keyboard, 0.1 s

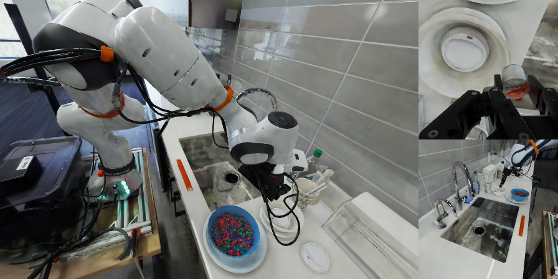R 265 509 427, 22 96 17, -56 -2 83, 35. Camera 634, 4 57 82, 100 -7 0

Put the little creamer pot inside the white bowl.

> d6 f8 s9 e1 x1
